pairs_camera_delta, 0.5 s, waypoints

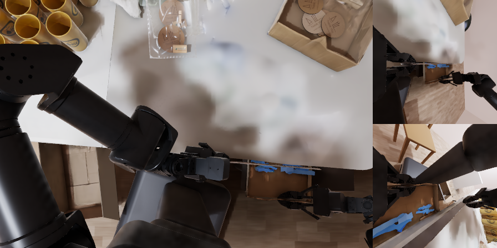R 308 243 893, -82 9 57, 10 -95 29, 3. L 109 109 807, 68 8 73, -8 100 -3, 3. Camera 851, 4 -3 -100

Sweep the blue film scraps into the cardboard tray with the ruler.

R: position x=+10 y=+37 z=-1 rotation rx=+0.2 ry=-0.2 rz=+0.1 grip=-3 | L: position x=-38 y=-23 z=-3 rotation rx=+8.4 ry=+0.4 rz=+0.4 grip=-3
